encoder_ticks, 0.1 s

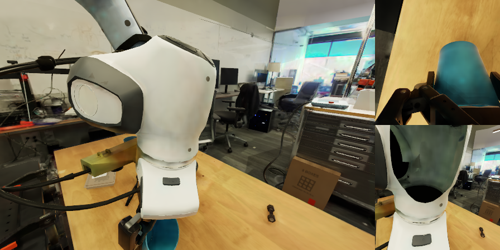R joints -20 25 -17 -132 24 143 17, 381 -265 101, -8 22 -97, 96 29 -1, 68. Camera 281 -483 407, 63 71 -32, 75 -66 1
1824,2329,1860,544,2321,3673,2244,68

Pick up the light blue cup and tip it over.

1733,2398,1904,628,2408,3428,2199,28
